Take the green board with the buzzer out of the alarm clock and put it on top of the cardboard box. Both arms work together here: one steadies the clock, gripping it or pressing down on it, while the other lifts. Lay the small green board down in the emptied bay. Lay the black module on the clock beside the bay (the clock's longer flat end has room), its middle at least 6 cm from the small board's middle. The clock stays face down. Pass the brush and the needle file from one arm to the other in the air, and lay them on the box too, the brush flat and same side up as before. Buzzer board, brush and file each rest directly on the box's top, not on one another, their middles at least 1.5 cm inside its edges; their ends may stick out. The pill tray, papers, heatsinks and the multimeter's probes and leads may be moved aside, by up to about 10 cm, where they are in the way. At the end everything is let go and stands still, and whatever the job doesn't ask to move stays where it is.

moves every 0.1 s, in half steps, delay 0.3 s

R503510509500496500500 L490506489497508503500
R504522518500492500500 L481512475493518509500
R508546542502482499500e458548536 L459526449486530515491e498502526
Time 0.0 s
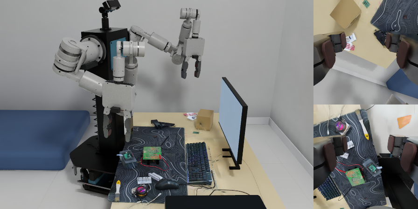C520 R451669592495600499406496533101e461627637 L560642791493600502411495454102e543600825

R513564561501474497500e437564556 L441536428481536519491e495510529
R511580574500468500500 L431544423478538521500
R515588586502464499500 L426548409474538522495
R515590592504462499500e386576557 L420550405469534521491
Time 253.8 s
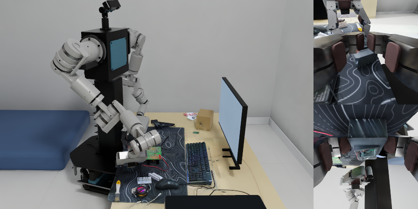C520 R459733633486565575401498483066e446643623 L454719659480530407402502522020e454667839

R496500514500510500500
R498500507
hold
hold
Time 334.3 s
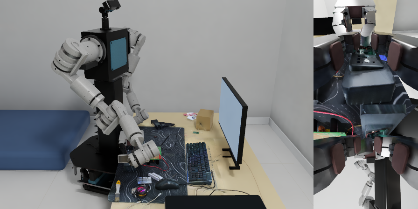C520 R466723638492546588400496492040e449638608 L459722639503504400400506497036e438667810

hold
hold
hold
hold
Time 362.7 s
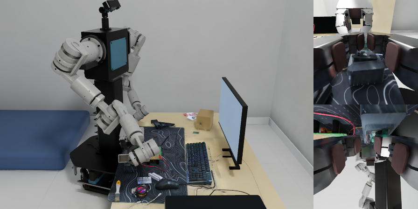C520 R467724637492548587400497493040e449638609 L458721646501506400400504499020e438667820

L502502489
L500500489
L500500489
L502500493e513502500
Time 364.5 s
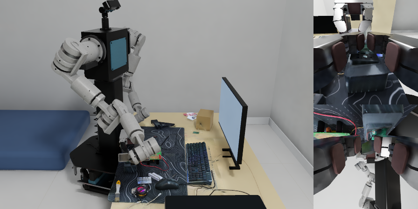C520 R467721632492550586400496493042e451636607 L459722641501506400400504499020e440668815

R510508480494500500500
R505512490497500499500
R501508496
hold
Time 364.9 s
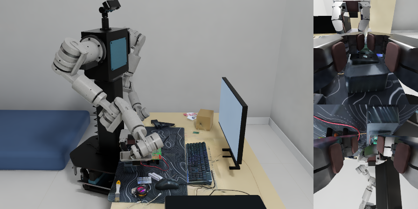C520 R471721627492556582400497492052e453634607 L459722641501506400400504499020e440668815

hold
hold
R501506502
R501514502
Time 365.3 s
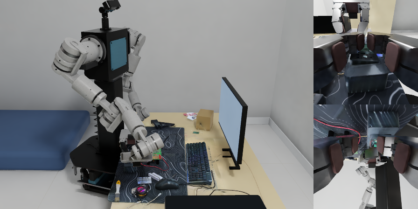C520 R471723625492557582400497492052e453633606 L459722641501506400400504499020e440668815

R499514503
R498512501
R500510500
R500510500
R500506500 L499498498
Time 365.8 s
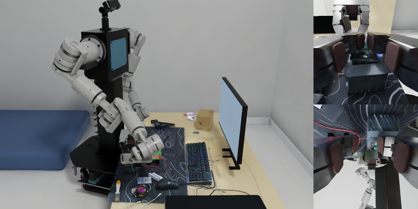C520 R471725626492557582400498492052e452634606 L459722641501506400400504499020e440668815

L501496497
L501494496
L500494494
L500494494
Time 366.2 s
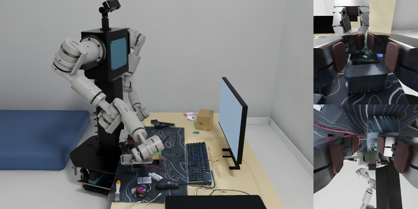C520 R471726626492557582400497493052e452634605 L459722641501506400400505499020e441668815

L500494494e512502504
L500496494e514502504
L500496494
L500496494
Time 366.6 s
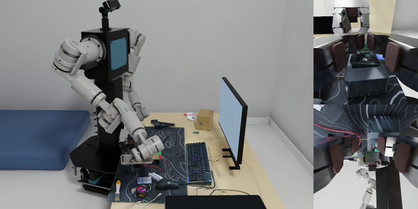C520 R471726626492557582400497493052e452634605 L459721640501506400400504499020e441668815

L500496494
L500496494
L502496493
L501498496
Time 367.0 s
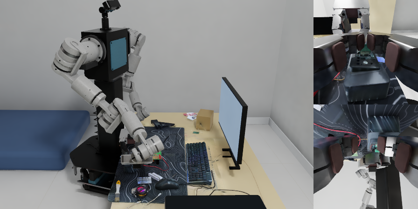C520 R471726626492557582400497493052e452634605 L459720639501506400400505499020e443668815

hold
hold
hold
L499498498
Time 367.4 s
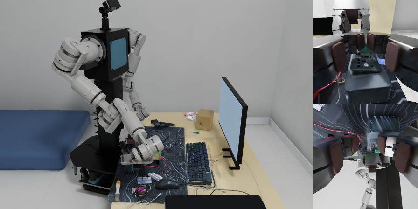C520 R471726626492557582400497493052e452634605 L460719638501506400400505499020e443668815

L501498496
L500498494
L501496491
L499496492
L500498494
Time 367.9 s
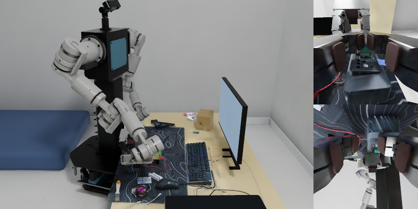C520 R471726626492557582400497493052e452634605 L460719637501506400400505499020e443668814

L502500493
L502498493
L502498493
L501500496
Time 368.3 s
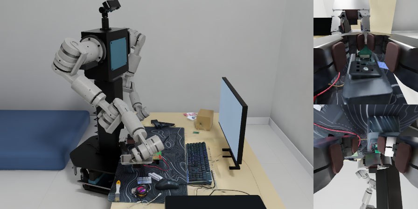C520 R471726626492557582400497493052e452634605 L459719636501506400400504499020e444668813

hold
hold
hold
hold
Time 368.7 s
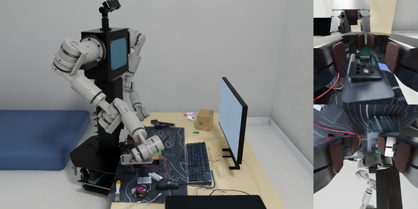C520 R471726626492557582400497493052e452634605 L460718635501506400400504499020e444668812

L501500497
L501500496
L500500494
L500502494
L501504496
L501504496
L501504496
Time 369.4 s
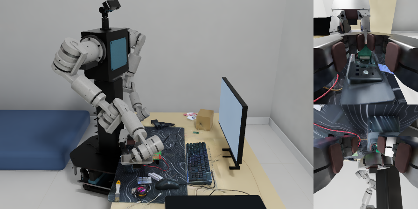C520 R471726626492557582400497493052e452634605 L460719634501506400400504499020e444668811

L501502496
hold
hold
hold
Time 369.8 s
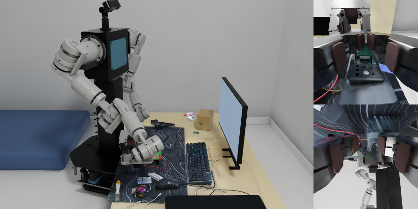C520 R471726626492557582400497493052e452634605 L460719633501506400400504499020e444668810

hold
L501502502
L499502504
L499500504
L500500506
L498500507
L498502507
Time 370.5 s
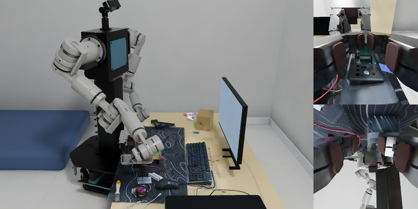C520 R471726626492557582400497493052e452634605 L460720633501506400400504499020e444668809

hold
hold
hold
hold
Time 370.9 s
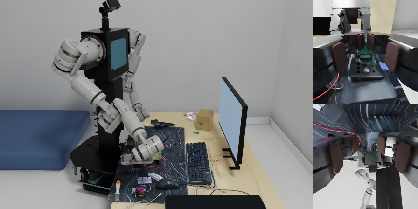C520 R471726626492557582400497493052e452634605 L460720634501506400400505499020e444668811

L499502504501500502510
L501504508500500500510
L499502509500496500513
L501502508500492500509
L498502507500494500512
L500502506501498502508
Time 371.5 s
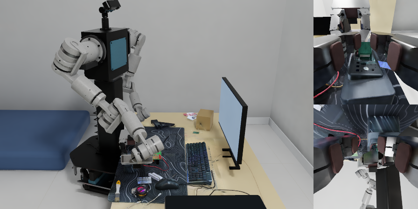C520 R471726626492557582400497493052e452634605 L460720635502506400400505499034e443668811

L499502504500500500509
L499502504500500500506
L500502500
L501502496
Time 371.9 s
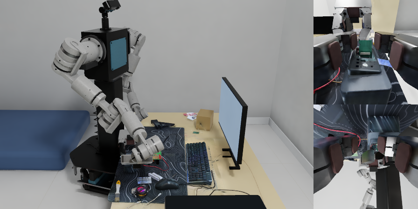C520 R471726626492557582400497493052e452634605 L460720637505506400400504495052e439667812

L501504496
L500504494
L500502489
L501500485
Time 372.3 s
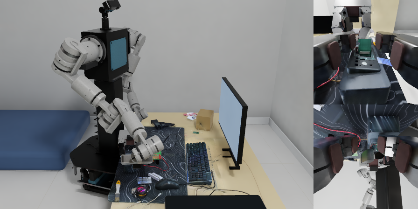C520 R471726626492557582400497493052e452634605 L459721637505506400400504495056e439667812

L502500482
L502500480
L502500480
L503500478
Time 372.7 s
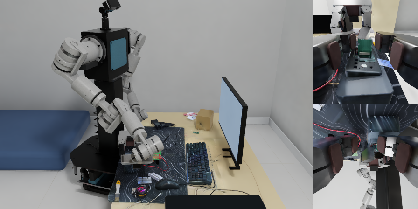C520 R471726626492557582400497493052e452634605 L460722634505506400400504495056e439667809

L503500480
L502498482
L501498491
hold
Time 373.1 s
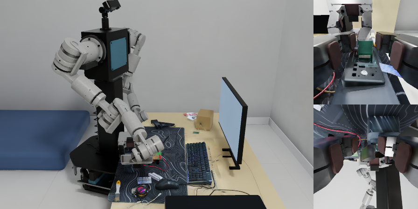C520 R471726626492557582400497493052e452634605 L460722630505506400400504495056e440666805

hold
hold
hold
hold
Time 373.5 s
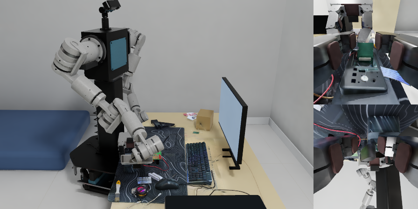C520 R471726626492557582400497493052e452634605 L460721628505506400400504495056e441666803

hold
hold
hold
hold
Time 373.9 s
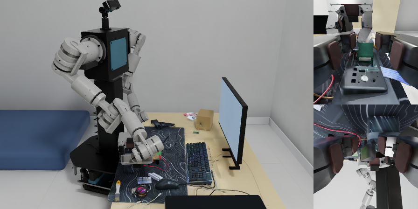C520 R471726626492557582400497493052e452634605 L460721628505506400400504495055e441666803

hold
hold
hold
hold
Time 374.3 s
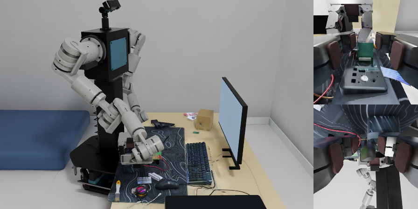C520 R471726626492557582400497493052e452634605 L460721628505506400400504495056e441666803

hold
hold
hold
hold
hold
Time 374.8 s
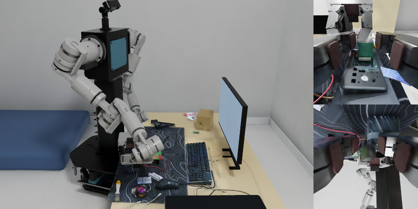C520 R471726626492557582400497493052e452634605 L460721628505506400400504495056e441666803

hold
hold
hold
hold
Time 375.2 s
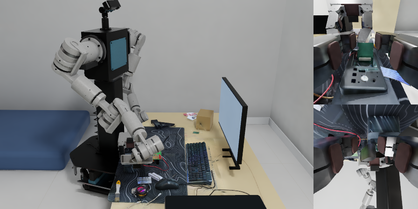C520 R471726626492557582400497493052e452634605 L460721628505506400400504495056e441666803

L500502500500500500496
L500502500500500500495
hold
hold
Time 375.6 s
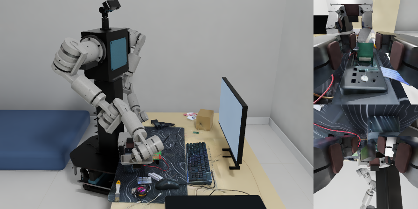C520 R471726626492557582400497493052e452634605 L460722628505506400400504495053e441666803

L500500500500500500494
L499500498500500500493
hold
hold
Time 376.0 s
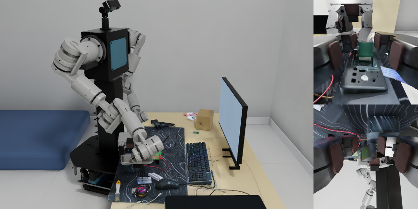C520 R471726626492557582400497493052e452634605 L460722628505506400400504495048e441666803

hold
hold
hold
hold
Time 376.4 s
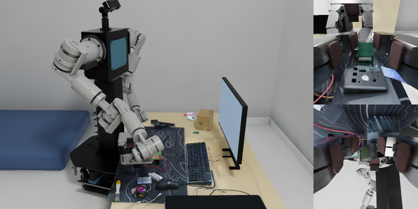C520 R471726626492557582400497493052e452634605 L460722628505506400400504495044e441666803

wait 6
L501496502500500500496
L501492502
L501488502500500500505
L499488503
L499484503
L499480503
L500500500
